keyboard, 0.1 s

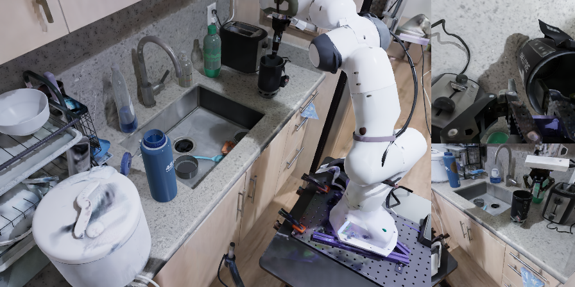R 266 752 1322, -3 100 2, -24 1 -97, 30. Camera 1095, 0 71 70, 100 0 0

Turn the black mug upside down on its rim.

> d12 r1 s6 i1 j4 x1
